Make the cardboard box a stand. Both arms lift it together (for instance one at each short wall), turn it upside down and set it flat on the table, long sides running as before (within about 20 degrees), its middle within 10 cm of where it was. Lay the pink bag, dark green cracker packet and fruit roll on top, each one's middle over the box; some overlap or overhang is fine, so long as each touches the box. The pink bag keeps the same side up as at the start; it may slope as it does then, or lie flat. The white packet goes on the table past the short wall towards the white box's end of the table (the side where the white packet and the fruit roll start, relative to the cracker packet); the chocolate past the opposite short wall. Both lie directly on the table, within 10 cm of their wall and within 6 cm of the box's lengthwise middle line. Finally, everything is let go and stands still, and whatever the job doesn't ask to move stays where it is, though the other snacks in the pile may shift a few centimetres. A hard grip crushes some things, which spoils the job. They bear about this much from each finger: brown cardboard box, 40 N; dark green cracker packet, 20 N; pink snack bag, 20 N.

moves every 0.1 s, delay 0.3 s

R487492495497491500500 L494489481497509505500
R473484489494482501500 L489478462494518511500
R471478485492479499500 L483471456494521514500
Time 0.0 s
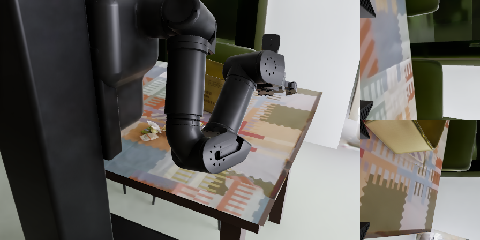C528 R571623524518557580598498479108e509611414 L431631627564529571574502433108e371619498

R472478485492479499500 L484472454494521514500e447467511
R472479485492479499500 L483473454494521514500e450464513
R472479485492480499500 L483474454494521514500
R472479486492479499500 L483473455494521513500
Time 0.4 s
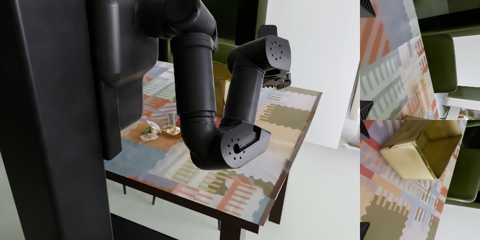C528 R557616519494565576600500508108e521605409 L426621609575546547551504414108e356610501

R472479486493479499500e542470495 L483473456493521513500
R473478487493479499500e540469499 L483474456493521514500
R473479486493479499500 L483473456494521514500
R473478487493479500500 L484473455494521513500
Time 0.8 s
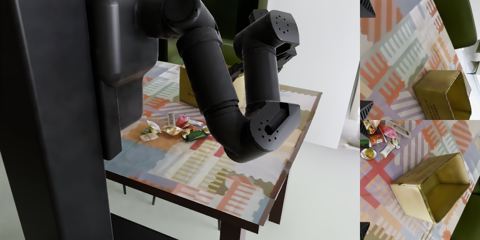C528 R544608513471572563592503538108e537595407 L420611590575564517521500402108e340596508

R472478487493479500500 L484474456494521513500
R486486494496488499500 L490485475497512508500
R498495500499497498500e509489501 L497496494500503503500e495488503
Re501495497 Le497493500
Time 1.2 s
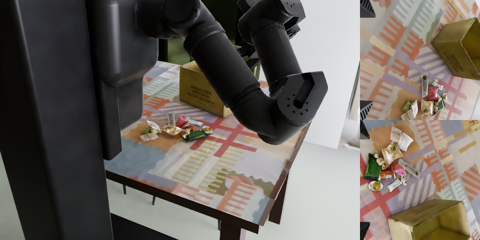C528 R531600507454578543576510564108e551586409 L414600570563577488491491401108e332583515

R502500500
hold
hold
hold
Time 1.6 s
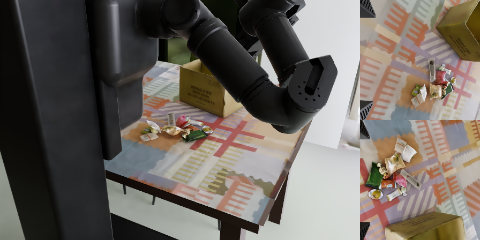C528 R530598507454579541574509566108e555582411 L413599569560578486488491401108e330578516

hold
R507503504499508507460 L517504508492495500460
R513507509498517514460 L534508516485489499460
R516507512499520517460 L540509520482487499460
